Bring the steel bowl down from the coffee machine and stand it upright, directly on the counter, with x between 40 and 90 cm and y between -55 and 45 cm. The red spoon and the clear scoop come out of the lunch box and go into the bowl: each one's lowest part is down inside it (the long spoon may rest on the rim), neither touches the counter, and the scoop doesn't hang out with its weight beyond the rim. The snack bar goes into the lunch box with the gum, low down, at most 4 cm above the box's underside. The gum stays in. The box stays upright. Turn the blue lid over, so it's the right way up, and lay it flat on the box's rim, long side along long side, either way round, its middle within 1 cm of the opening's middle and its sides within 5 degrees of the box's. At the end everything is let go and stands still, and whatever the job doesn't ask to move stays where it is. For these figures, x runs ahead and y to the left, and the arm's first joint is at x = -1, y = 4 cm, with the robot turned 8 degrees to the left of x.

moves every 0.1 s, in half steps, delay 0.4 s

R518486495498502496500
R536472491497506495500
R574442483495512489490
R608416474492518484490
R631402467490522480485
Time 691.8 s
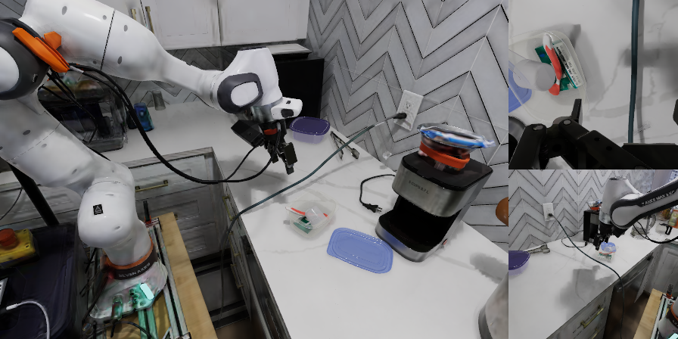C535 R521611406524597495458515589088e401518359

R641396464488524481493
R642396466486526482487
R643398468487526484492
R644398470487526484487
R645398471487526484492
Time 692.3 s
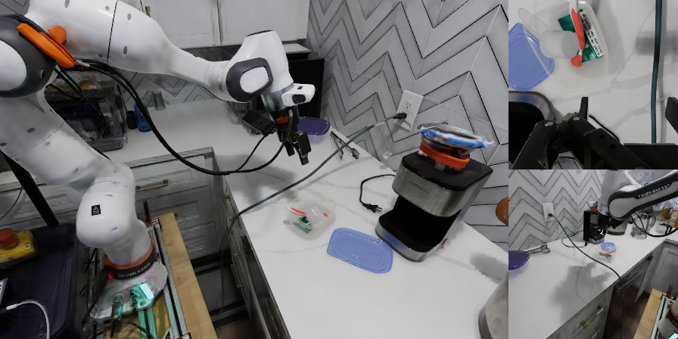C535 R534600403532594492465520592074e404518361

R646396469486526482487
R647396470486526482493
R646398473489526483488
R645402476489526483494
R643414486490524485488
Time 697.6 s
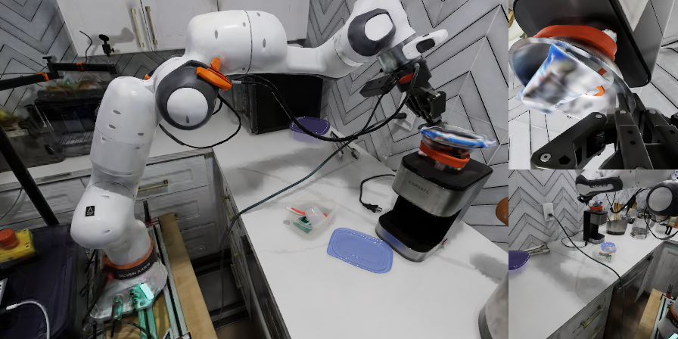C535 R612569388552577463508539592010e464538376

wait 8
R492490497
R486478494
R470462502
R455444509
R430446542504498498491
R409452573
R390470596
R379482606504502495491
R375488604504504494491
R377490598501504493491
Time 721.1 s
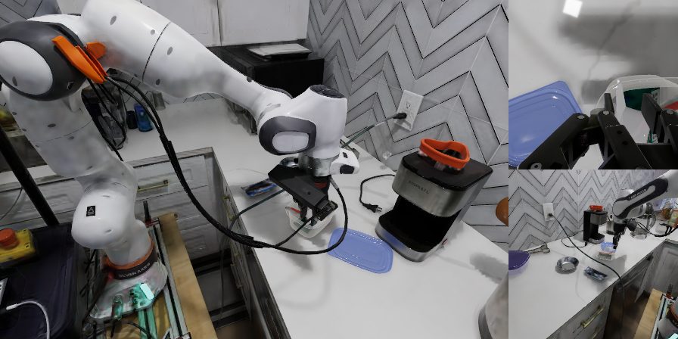C535 R535626369500600500437500578035e422518361

R501500502500502500468
R501500502500502500478
R500500500500502500487
hold
hold
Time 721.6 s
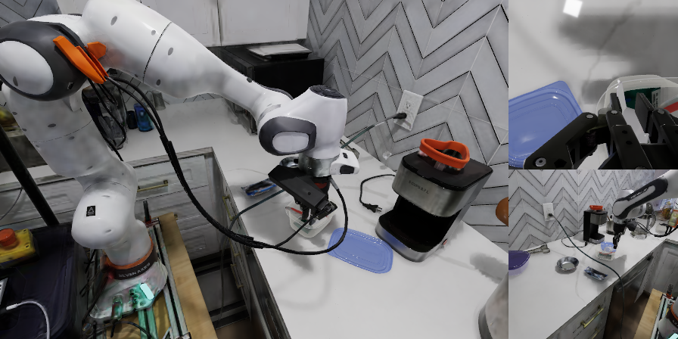C535 R535626369500600500437500578018e423518361

hold
hold
hold
hold
hold
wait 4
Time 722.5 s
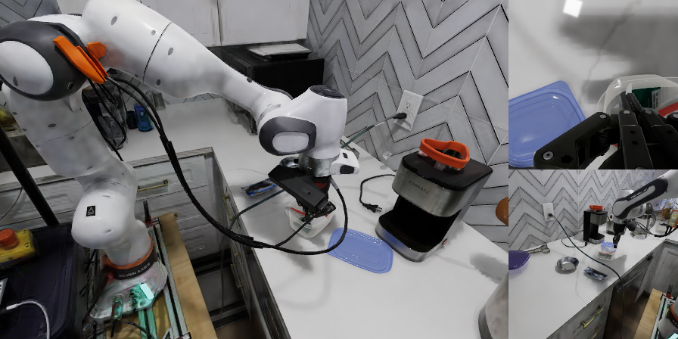C535 R535626369500600500438500578004e423518361

R500482500
R500462500
R501424502
R498388501
R494382523499492503497
R491390545499486503497
R490430590499470503497
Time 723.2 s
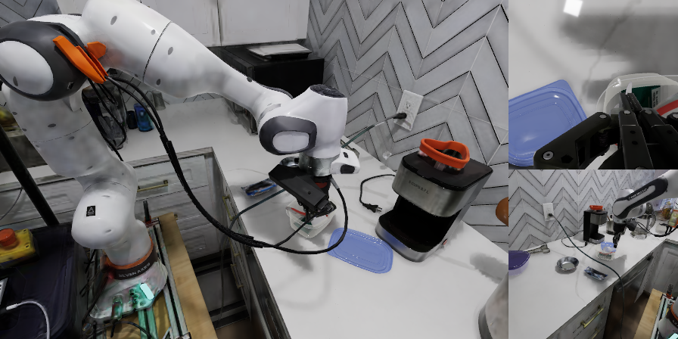C535 R536625369500600500438500579004e422518361

R493468627497458504497
R494498656497448504497
R497514667498444505497
R505520668498442505497
R514522668500440504497
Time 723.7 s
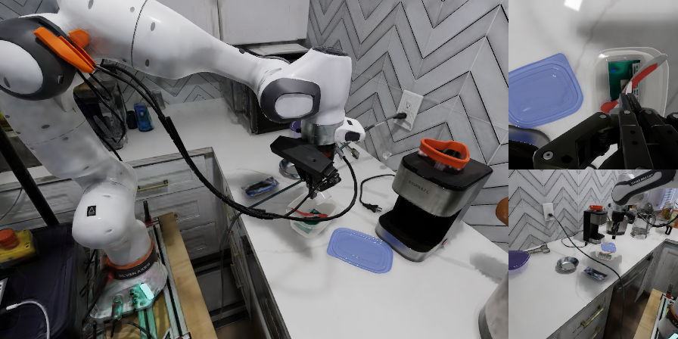C535 R537609376502600501433501574003e419518361

R519522670502440504497
R521522673502440504497
R521528660502446504497
R521536644504452503497
R521552599504464503497
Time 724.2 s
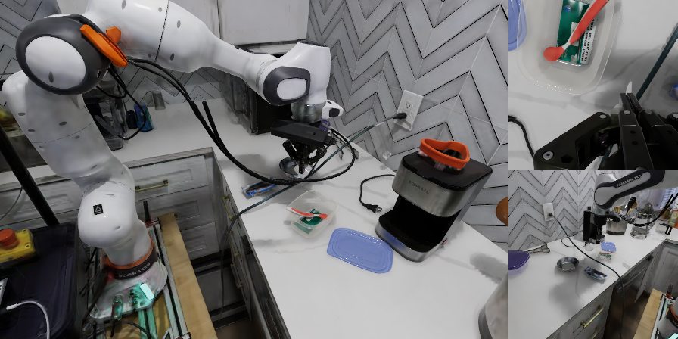C535 R535612407501600499413502549003e424518366

R519566560504474503497
R516566528504484503497
R512562514504490503497
R506546508503492501497
R501534506503492501497
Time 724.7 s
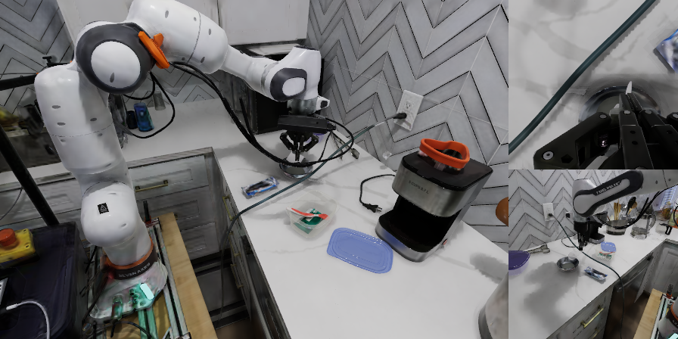C535 R536619433501600499403501524003e435522375

R497516504503492501497
R496506502503492501497
R496504502503494501497
R496504502503494501497
R496504502503494501497
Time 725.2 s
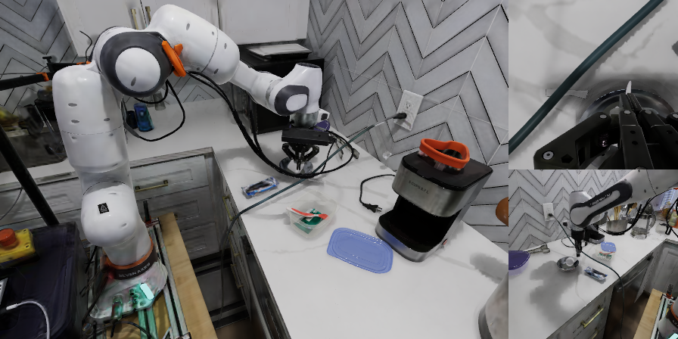C535 R538630435500600499402500522003e440524378

R496502502503494501497
R495502503
R495502503
R496502502
hold
hold
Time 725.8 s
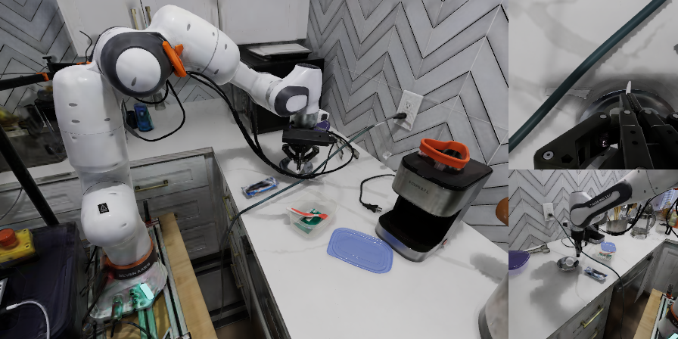C535 R538630435500600499402500520003e440524378

hold
R497498499500500500524
R498498501500500500524
R498498501500500500521
R500496500500500500512
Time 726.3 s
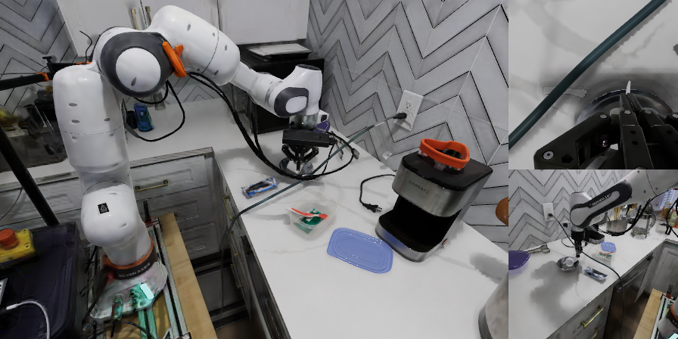C535 R538631436500600500402500519003e440524378

R500496500
R502496499
R502496499
R500496500
R500496500
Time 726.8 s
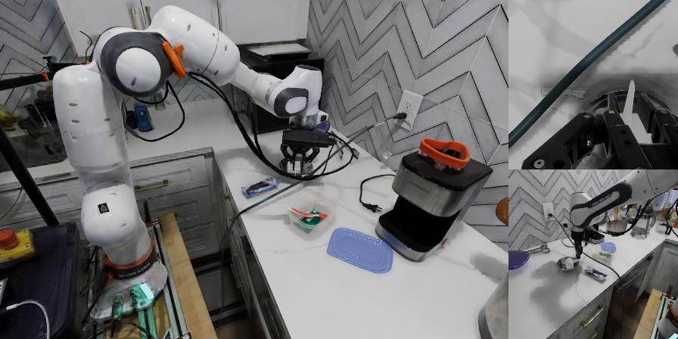C535 R538631436499600500402499519026e440524378

R501496502
R500496500
hold
R500480500
R500464500
R499438489500506500500
R495418478498512501500
R491430446497532504500
R488450419497550504500
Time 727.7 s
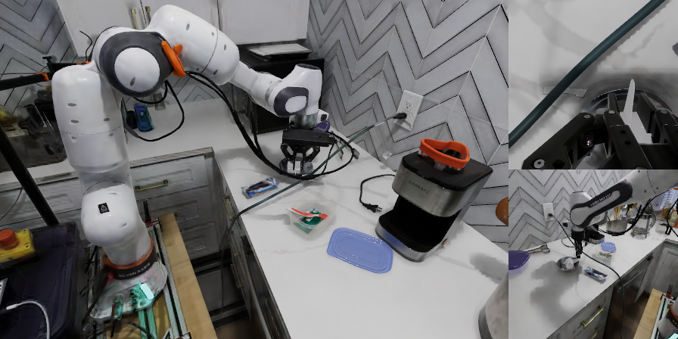C535 R538630436500600500402500519026e440524377

R485474395497564504500
R482492381498570505500
R477500375498574505500
R472500375497576504500
R471498378499578503505
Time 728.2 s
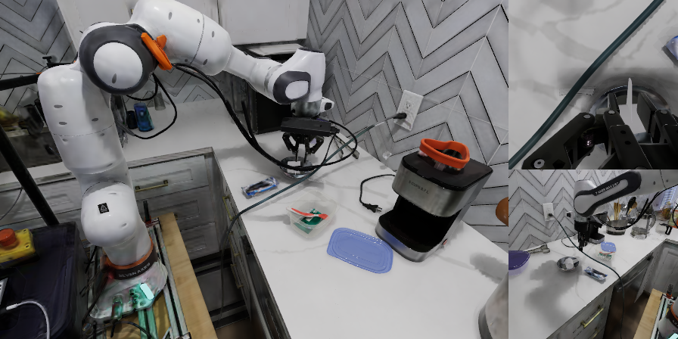C535 R539618429502600501405501531026e435521374

R471498380499578503505
R473496381498578501505
R476498382498576501500
R479502387496572502500
R481508391496570500500
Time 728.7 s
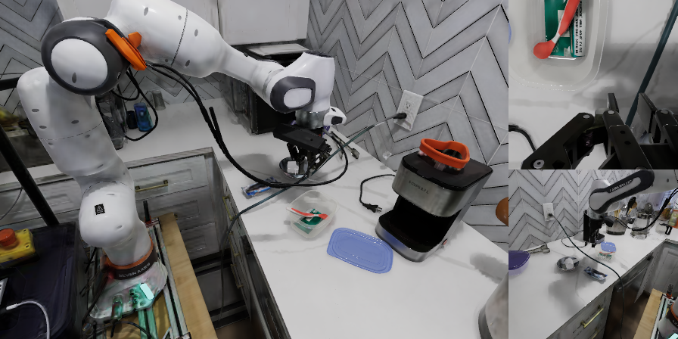C535 R538617407500600501427499569029e428519368

R484524425496550500500
R488540454496532500500
R492536479495516498500
R495526491495510498500
R499514494495508498500
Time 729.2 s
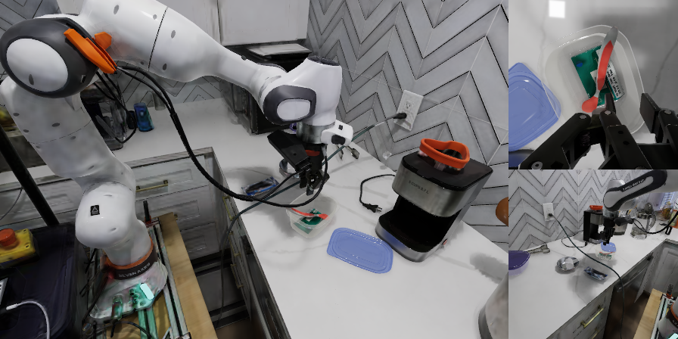C535 R536617387499600503463497593032e422518363

R502508495495508498500
R502506495495506498500
R502506495493506499500
R501506493493504499500
R501504493495504498500
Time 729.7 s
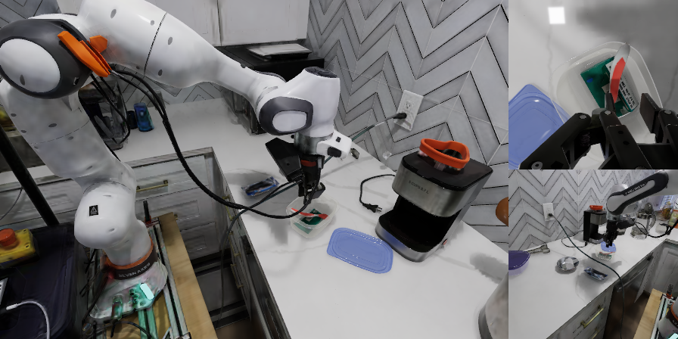C535 R534621383499600503470497595032e421518362

R502502495
R502502495
R502500495
hold
hold
